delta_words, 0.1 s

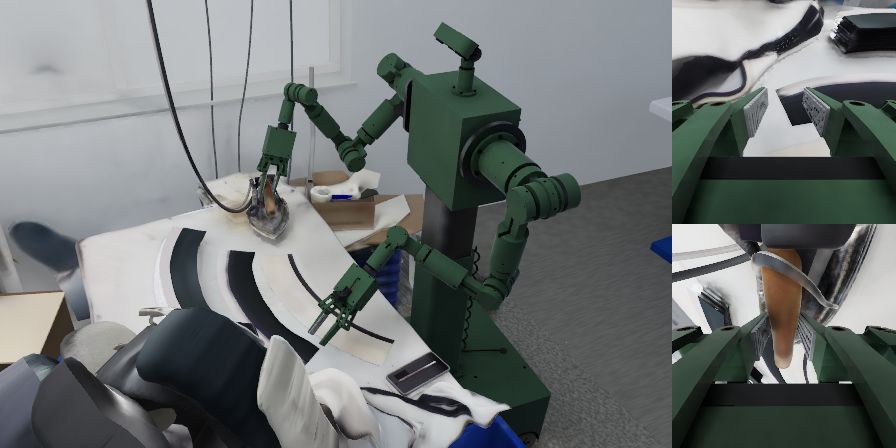R -235 1167 1914, -26 89 -38, 90 36 24, 33. L -47 1247 1290, -62 64 -45, -59 0 81, 44. Camera 1316, 0 56 83, 100 0 0

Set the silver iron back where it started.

R left 22 away 39 ccw 4 close 33 L right 0 open 1
